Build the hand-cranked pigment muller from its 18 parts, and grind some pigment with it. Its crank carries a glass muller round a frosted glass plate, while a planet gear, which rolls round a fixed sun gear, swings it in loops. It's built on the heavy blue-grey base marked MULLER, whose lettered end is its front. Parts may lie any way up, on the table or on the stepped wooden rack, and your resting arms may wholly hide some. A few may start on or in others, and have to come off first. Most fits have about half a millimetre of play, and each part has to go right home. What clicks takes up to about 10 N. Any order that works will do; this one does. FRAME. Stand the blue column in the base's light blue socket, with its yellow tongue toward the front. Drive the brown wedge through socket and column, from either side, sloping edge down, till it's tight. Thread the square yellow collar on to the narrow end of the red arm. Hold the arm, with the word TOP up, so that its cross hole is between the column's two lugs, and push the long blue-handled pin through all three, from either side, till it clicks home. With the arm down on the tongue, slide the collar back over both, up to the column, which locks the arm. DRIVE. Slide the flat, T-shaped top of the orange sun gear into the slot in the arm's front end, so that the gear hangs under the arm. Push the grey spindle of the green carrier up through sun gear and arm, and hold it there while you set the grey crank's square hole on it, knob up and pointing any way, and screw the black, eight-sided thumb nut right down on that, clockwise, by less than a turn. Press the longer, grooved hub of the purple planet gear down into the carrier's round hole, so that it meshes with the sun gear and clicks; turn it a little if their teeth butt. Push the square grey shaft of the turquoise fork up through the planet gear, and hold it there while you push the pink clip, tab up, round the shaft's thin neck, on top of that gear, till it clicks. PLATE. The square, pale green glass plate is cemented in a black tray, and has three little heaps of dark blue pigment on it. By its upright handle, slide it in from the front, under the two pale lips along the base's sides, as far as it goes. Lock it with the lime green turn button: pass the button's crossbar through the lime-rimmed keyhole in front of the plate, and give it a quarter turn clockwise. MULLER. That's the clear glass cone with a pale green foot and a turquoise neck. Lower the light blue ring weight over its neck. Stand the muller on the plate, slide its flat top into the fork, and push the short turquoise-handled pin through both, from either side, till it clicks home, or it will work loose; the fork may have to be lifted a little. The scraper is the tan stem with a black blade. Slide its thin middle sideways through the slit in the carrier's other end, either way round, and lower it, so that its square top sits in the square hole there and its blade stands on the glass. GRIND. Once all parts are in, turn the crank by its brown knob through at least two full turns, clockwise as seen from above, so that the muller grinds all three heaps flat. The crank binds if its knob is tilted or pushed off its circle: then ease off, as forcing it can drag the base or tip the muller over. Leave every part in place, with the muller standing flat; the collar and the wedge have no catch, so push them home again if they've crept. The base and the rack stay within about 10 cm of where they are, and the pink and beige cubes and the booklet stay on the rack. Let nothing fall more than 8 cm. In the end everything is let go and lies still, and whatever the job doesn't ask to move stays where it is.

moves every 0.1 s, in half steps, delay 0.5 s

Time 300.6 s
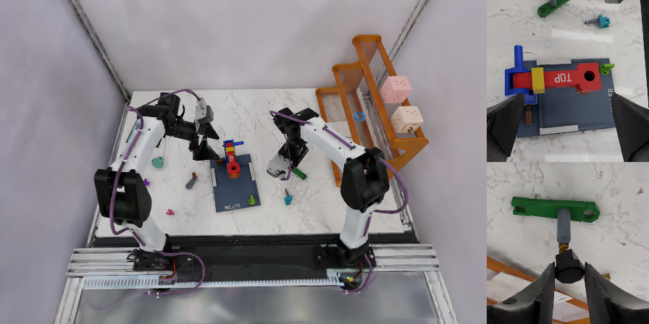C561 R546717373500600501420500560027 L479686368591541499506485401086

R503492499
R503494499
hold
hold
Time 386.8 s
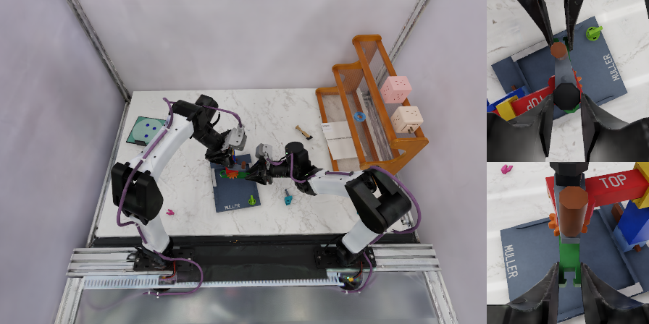C561 R500713355404524513513501599020 L489695357565572476467498406025

L497502501493500495490
L497500501493500495490
L497500501493498495490
L499500502493498495490
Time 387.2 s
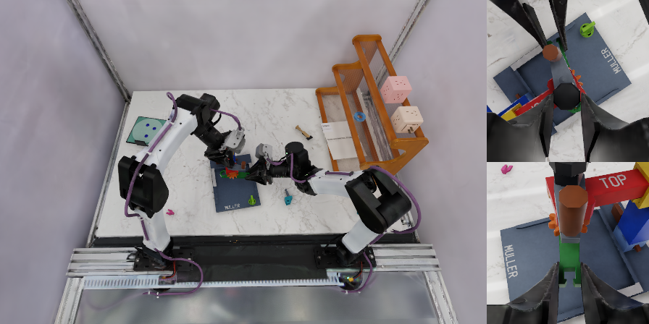C561 R500713355404524513513501599020 L489695357563571470457501410025

hold
hold
hold
hold
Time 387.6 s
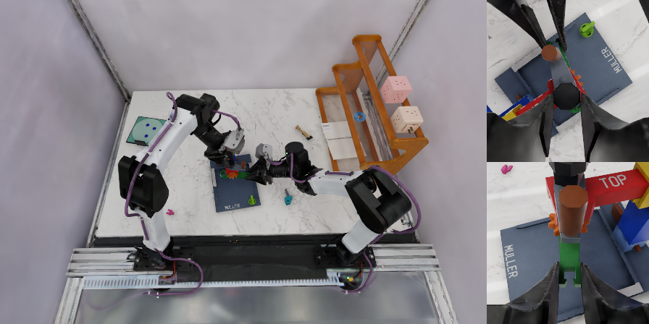C561 R500713355404524513513501599020 L489695357564571469456501410025

hold
L500498500
L501496498498500499490
L501496498498500499519
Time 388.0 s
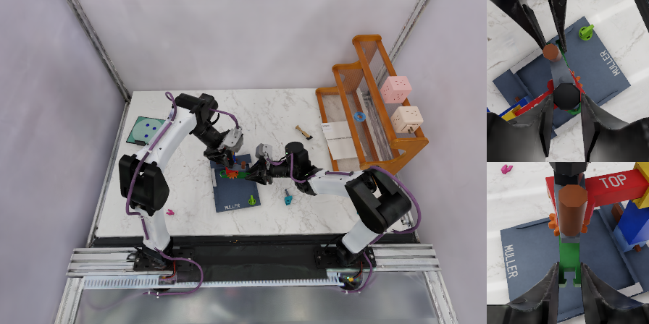C561 R500713355404524513513501599020 L489695357565569468457500410025

L501496498499500497519
L501496498501500498517
L505490496
L506488492
L506488492
L505488493
L506492495500492493500
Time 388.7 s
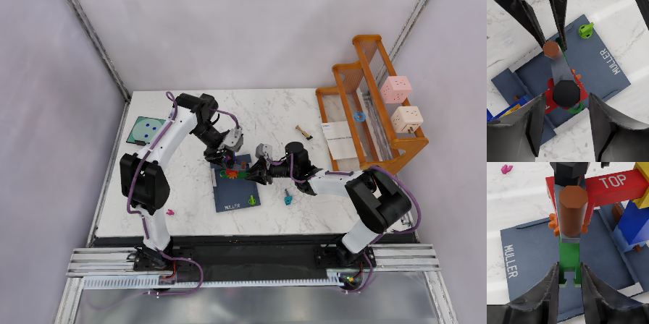C561 R500713355404524513513501599020 L489696358565569468457499410043

L508498496497484491500
L508498496497470491500
L511492498497460491500
L512486504497450491500
L515480510498446492500
L516484516498444492500
